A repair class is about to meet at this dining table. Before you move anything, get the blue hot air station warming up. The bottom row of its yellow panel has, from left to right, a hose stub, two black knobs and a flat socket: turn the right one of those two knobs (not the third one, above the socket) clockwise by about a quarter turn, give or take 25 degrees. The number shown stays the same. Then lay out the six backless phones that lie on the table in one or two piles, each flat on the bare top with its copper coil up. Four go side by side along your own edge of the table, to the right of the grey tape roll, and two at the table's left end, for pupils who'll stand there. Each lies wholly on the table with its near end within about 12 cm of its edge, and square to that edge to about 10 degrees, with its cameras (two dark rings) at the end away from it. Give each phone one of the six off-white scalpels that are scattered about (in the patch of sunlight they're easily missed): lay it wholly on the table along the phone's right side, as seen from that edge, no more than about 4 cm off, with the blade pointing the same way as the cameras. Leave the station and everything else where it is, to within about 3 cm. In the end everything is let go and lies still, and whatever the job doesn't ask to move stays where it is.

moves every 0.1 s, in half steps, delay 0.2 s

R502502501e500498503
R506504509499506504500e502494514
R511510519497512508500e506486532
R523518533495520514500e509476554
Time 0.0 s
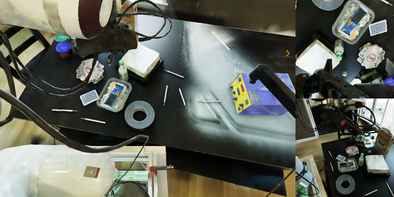C564 R470606342494598516403498477089e456522214

R534526551494530518500e514466581
R549534568491538521500e516460608
R565546580489548521500e518458635
R581560588485554519500e521460657
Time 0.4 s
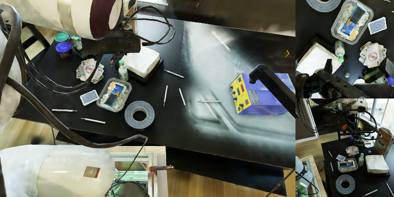C564 R473609344490598515401492486089e457520219

R602574591484562518500e521466677
R622590591481568515500e523478694
R644606588480574510500e523492707
R668618581478578503500e522508718
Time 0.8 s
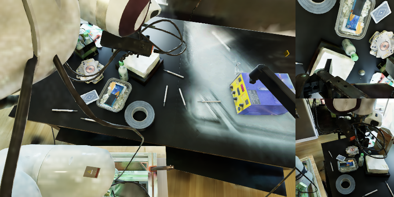C564 R484618353483598513403481514089e460515237

R689628569477580497500e521528723
R707634553477582490500e520548724
R726638534478582483500e519568721
R741630518478582473500e513588717
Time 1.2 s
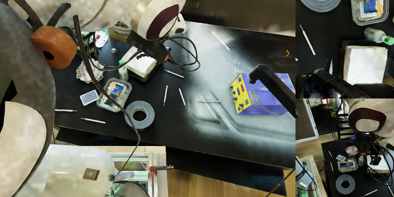C564 R507634361484598510416481552089e463515263

R746618505478578463500e507606707
R746602495480572457500e504622695
R744586488479564451500e502638681
R736568485483558447500e500648664
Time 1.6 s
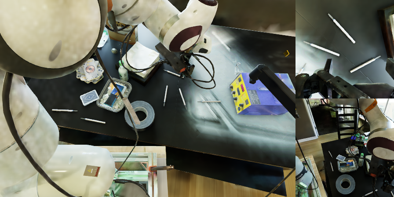C564 R540653359497600504444495583089e466525290

R726548484483550444500e498656647
R711530488487542442500e497660629
R692514493487534442500e493660611
R672502503488526443500e494656594
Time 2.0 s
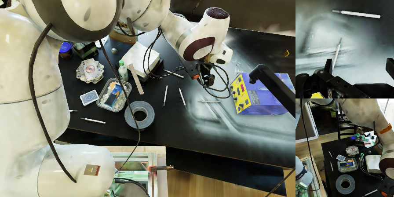C564 R573663353520598493472513595089e467542311

R648494510490520447500e494648576
R627488519492514451500e494636561
R606486523494508458500e495622546
R585486524495504464500e496604535
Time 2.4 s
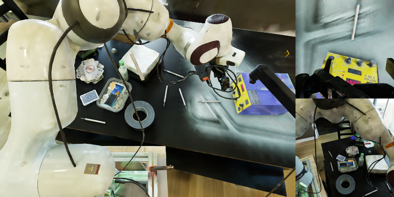C564 R599663350544588483492523597089e467563324

R565488524498502470500e496584525
R544490521499502479500e498562516
R529492518501502486500e500540510
R518492516502500491500
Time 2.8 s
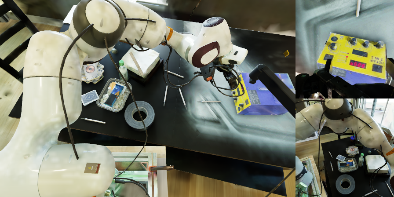C564 R608663352555581480497526596089e467574328

R512490514
R509490512
R507492510
R506492509
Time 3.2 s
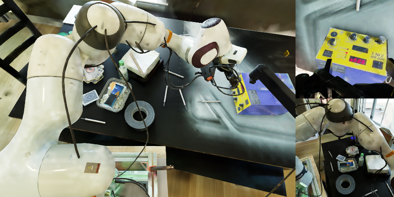C564 R610663352558579479498527596089e467577329

R504496508
R504498505
hold
hold
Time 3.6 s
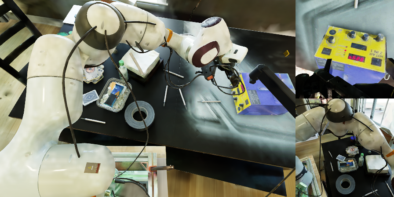C564 R611661354559578480498526597089e467578329

hold
hold
hold
hold
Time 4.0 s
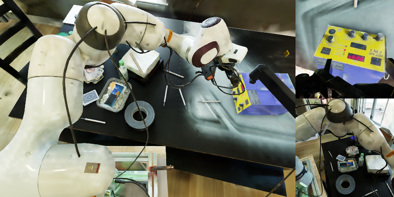C564 R611662354559578480498526597089e467578330

hold
R501518498494502501490
R504536498487502500490
R511566496477502500474
R518590493467502500482
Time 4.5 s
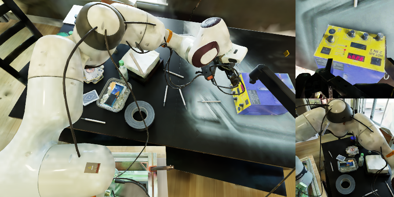C564 R611662354559578480498526596082e467579330

R533604487460502500465
R545608481457504500475
R559602475456504499476
R570594471457502497486
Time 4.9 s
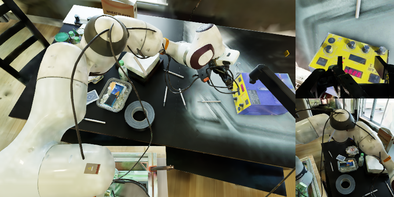C564 R611674354558575470499538592052e469590330

R576580470458502498495e618586452
R577568468461502498500e630572439
R572548475470502500500
R567530481482502501500
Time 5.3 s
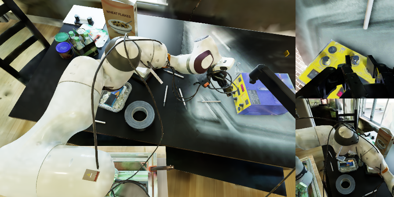C564 R619690348559565452500559580033e481606326

R551514489489502501500
R536504495494502501500
R523496500e545494474
R513490500e531488483
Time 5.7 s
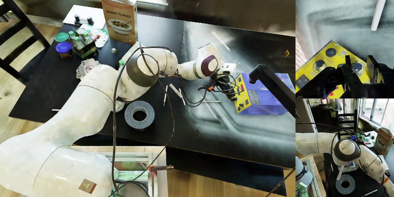C564 R626695345558562447500565576033e492612320

R507490500
R506484499
R506480499
R505480496
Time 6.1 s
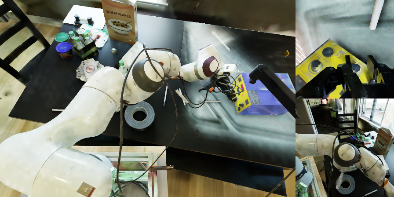C564 R627697345560560447500566575033e495613318

R505482496
R502488497
R500496497
R497504498
